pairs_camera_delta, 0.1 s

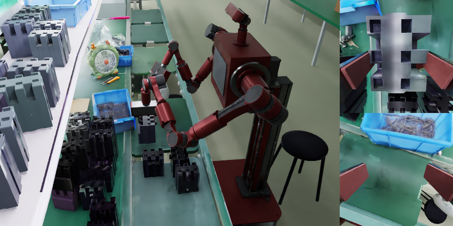R -108 -174 1953, -46 83 31, -43 -51 74, 92. L -126 41 1654, -4 61 79, 99 -6 9, 77. Camera 1171, 0 -83 -56

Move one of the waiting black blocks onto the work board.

R: position x=+0 y=+0 z=+0 grip=+1 | L: position x=-6 y=+20 z=+53 rotation rx=+0.2 ry=-0.3 rz=+0.2 grip=-41
